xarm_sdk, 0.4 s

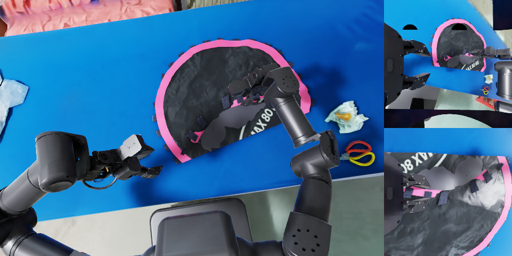R 580 -283 58, 4 15 -99, 97 22 7, 39. L 314 111 258, 18 -45 -88, -94 -35 -1, 59. Camera 151 -26 1076, 30 -1 -95, -13 -99 -3
right.set_servo_cartesian([580.3, -282.9, 57.9, 176.0, -7.7, 103.4])
right.set_gripper_position(307)
left.set_servo_cartesian([313.8, 111.0, 258.4, -179.5, -28.8, -69.8])
left.set_gripper_position(468)

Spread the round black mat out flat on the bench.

right.set_servo_cartesian([586.3, -282.6, 46.4, 176.1, -7.7, 103.3])
right.set_gripper_position(301)
left.set_servo_cartesian([314.0, 111.0, 258.5, -179.5, -28.8, -69.7])
left.set_gripper_position(473)
